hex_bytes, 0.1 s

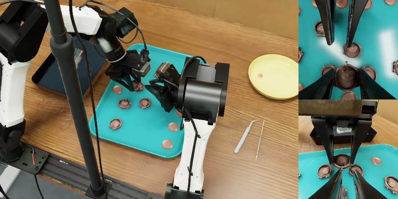R 2 919 723, -81 25 53, 53 -5 84, 14. L -47 931 742, 45 85 -27, -48 -2 -87, 37. Camera 999, 0 81 59, 100 0 0

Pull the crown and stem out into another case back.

7FE7FA80B80F7FA804D88800800800800800800BAC
